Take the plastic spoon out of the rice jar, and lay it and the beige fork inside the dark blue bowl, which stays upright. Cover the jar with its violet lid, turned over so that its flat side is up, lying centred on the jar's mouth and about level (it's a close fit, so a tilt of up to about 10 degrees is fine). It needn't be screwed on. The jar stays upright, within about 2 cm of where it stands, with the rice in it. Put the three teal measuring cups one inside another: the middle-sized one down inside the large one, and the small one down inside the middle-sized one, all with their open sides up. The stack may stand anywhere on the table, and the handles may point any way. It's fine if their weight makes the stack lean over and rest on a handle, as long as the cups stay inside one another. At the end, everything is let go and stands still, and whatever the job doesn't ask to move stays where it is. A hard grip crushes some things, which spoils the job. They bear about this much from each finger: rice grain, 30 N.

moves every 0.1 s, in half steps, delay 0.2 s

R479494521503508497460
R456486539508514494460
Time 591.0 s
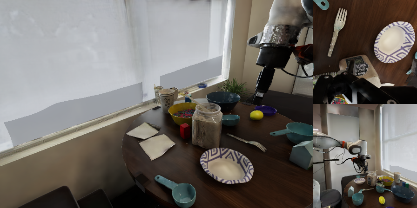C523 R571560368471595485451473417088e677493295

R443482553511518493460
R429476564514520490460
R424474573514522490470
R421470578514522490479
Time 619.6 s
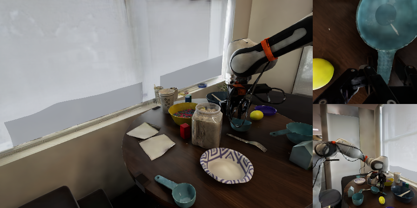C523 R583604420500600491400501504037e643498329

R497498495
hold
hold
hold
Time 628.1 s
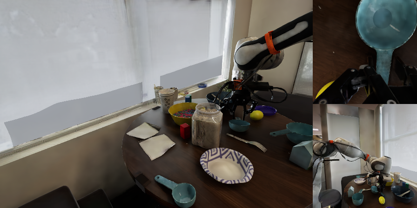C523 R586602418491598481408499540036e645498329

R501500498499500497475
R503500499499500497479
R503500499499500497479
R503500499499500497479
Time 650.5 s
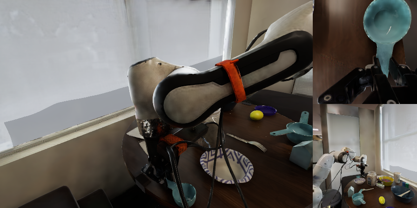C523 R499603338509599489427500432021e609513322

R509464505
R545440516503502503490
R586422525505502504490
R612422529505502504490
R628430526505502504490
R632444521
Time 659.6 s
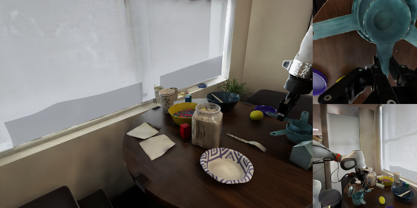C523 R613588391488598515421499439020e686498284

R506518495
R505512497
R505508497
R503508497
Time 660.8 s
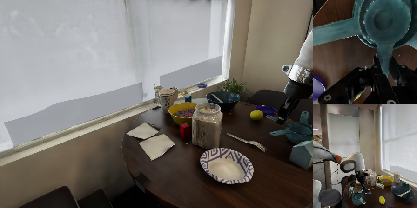C523 R613592391488598515421500439020e686497285

hold
hold
hold
hold
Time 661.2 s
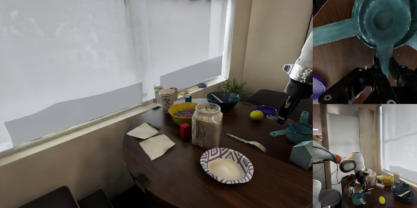C523 R613592391487598516421499439020e687498284

hold
hold
R500502500500500500519
R500502500500500500519
R500502500500500500519
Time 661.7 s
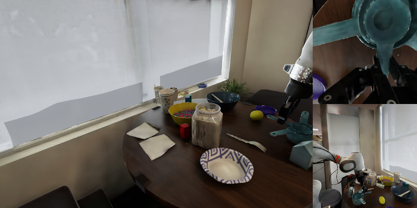C523 R613591391487598516421499439020e687498284

R498500499500500500512
hold
hold
hold
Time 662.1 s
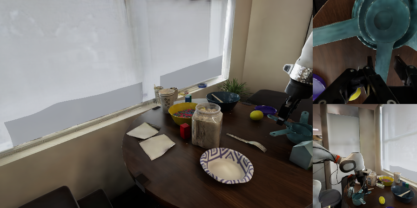C523 R613592391487598516421499439040e687498284

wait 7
R499466502495500496500
R496432505490502493500
R468424507485502489500
R438428510483504488500
R424452509483504488500
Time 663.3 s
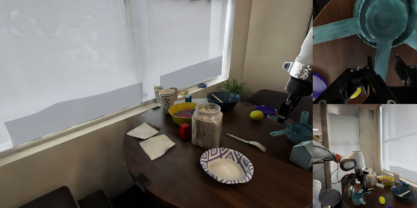C523 R614588391489598514421500439040e687498285

R413492491481504488500
R412524474481504488500
R412540461480504490500
R415546452482504490500
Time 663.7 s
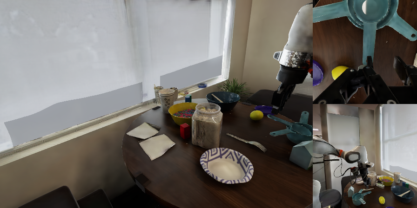C523 R606580391494599510421501439040e683496290

R419542451483504493500
R427538454487504494500
R438530464489504496500
R444524472490502499500
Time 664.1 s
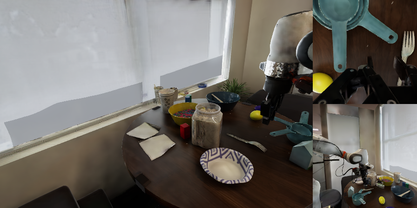C523 R595587384499600504420501439040e676493295

R448522479491502501500
R450518484493504502500
R454518487495504503500
R457516489495504503500
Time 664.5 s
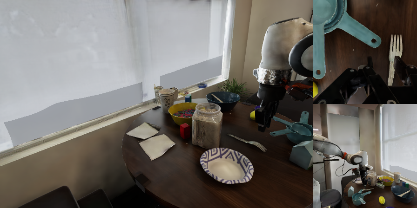C523 R590590380501600502421501439040e673493298

R459514489
R459514489495504503500
R459514489
R461514490
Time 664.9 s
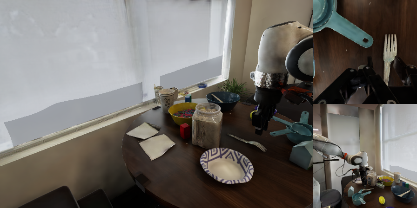C523 R587592378501600501420502439040e671492299

R465512491
R471508493
R474506496495502503500
R476504497495502503500
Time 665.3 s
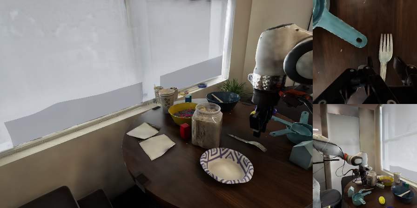C523 R585593377501600501420502440040e670492300

R476504497495502503500
R476504497495502503500
R480504498
R487504500
R495504503
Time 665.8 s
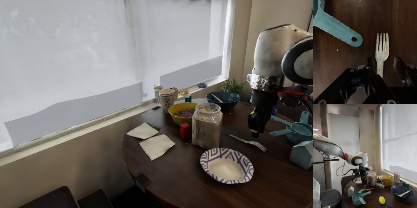C523 R583594376500600500420500440040e669492300

hold
R503500503
R504498501
R504498501
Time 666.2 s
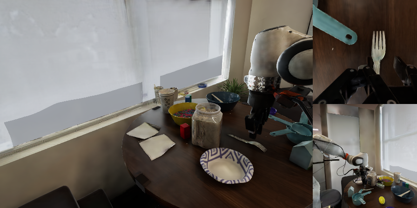C523 R581594376500600499420500440040e667492301

hold
hold
hold
hold
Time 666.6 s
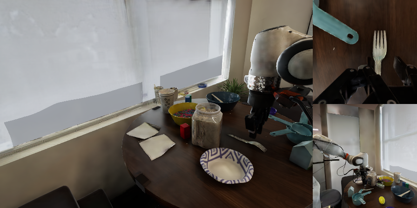C523 R581594377500600499420500440040e667492301

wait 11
R503518497
R503530497500502500500
R501536498
R501538498500504500500
R497534501
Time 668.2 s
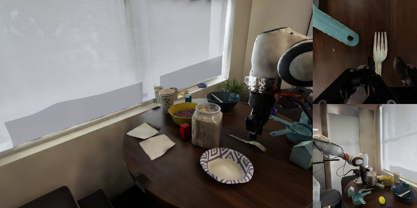C523 R582596376500600499420500440040e667492301

R495524503
R494522505
R492522504
R492526506
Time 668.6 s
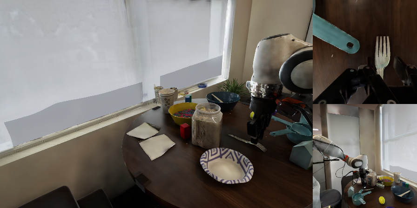C523 R583600376500600499420499440040e667492301

R492528506
R492526506
R492520506
R492514506
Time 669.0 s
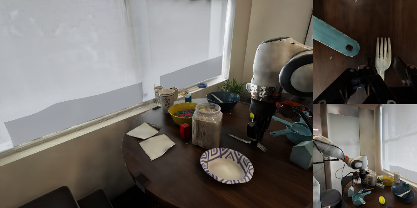C523 R583602376499600500420499440040e667492301

R492510506
R492508506
R492508504
R492506504
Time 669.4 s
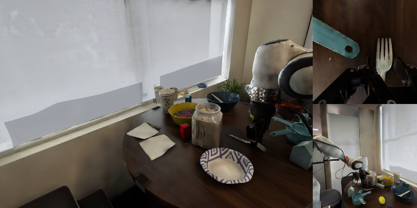C523 R583603376500600499420499440040e666492302

R495502503
R495498503
R495496503
R497496501
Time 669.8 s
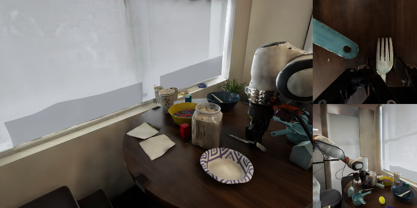C523 R582605376500600499419500441040e665492303

hold
hold
R501498496
R501500496
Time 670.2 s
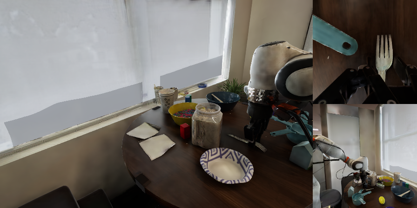C523 R582604377500600500419499442040e664492303

R501500496
R501500496
R501500496
R501498496
R501498496
R501498496
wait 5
R500498500500500500460
R502500501500500500460
R502500501500500500463
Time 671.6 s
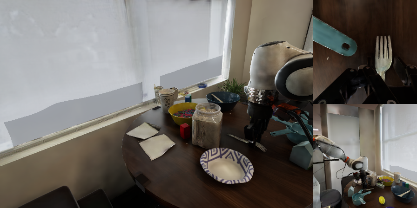C523 R582604376500600499419500442038e664492303

R502500501502500501473
R502500501502500501476
R502500501502500501477
R502500501502500501478
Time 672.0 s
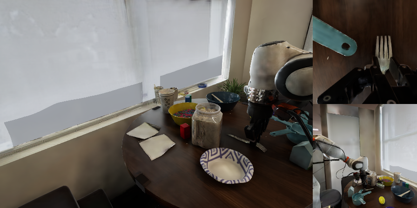C523 R582604376500600499419500442022e665492303

hold
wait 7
R501472517501492503490
R501444536501484503490
R501432563503476505490
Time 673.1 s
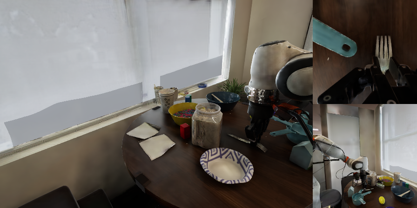C523 R582604376500600499419500442022e665492303

R505432583501472504490
R510442595501468503490
R510464573498476499490
R507476576499474497490
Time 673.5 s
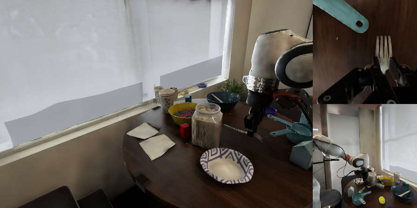C523 R581596382496600502423498436022e667492302

R505484583497472497490
R504482598497468497490
R504488581497476497490
R502490587496476499490
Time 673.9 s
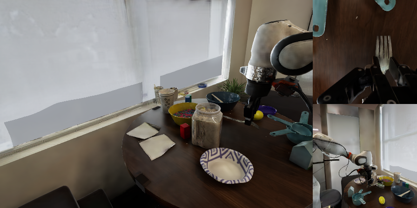C523 R582589393493600504433498426022e666492305

R501490589496474501490
R500486599496470501490
R500492580494476500490
R499494584494476500490
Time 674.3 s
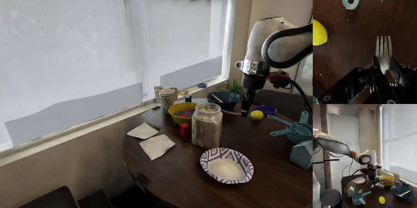C523 R584587404491600505442499419022e662492310

R499494588493472502490
R499492601495470503490
R499496582495476503490
R500498586495476503490
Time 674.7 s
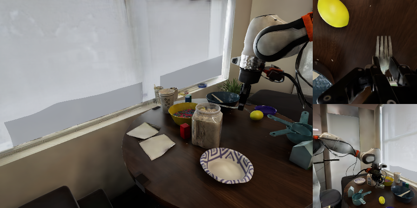C523 R585584415490599505451499413022e658493315

R501500590495472503490
R501498601497468503490
R501502582496476501490
R502504587496474501490
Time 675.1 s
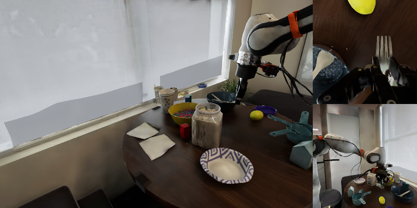C523 R586582426487599504461499408022e653494320

R500506592495472503490
R503504604496468505490
R502506587497476503490
R505512590497474503490
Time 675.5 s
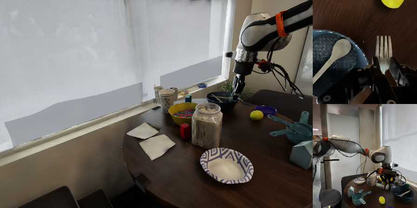C523 R587581437485599504472499404023e648496327

R504514594497470503490
R505516604496468505490
R502516585497474503490
R500530578497474503490
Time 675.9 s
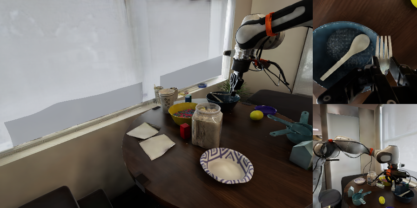C523 R589581446483599503481500402023e644500334

R495540568497472503490
R495544561496472505490
R496544558498474506490
R494536546496480505490
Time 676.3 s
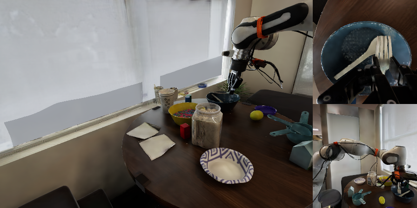C523 R591584457482598502494500400023e640505342

R492534531496484505490
R490530520496488505490
R488530513496490505490
R489530513496492505490
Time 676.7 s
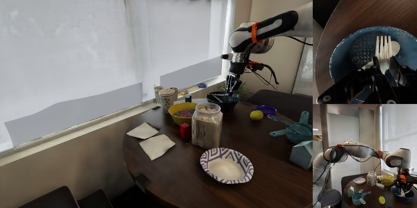C523 R592588462481598501500501400023e639509347

R489532513496492505490
R491534514498492506490
R491534514499492504490
R491528514499494504490
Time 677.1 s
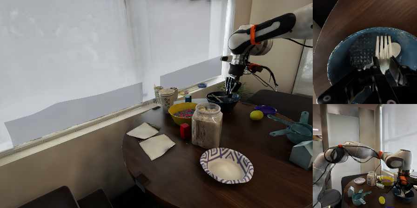C523 R592590462481598500502500400023e638509348

R491524514501494504490
R491520514500494506490
R491518514500494506490
R491518514500494506490
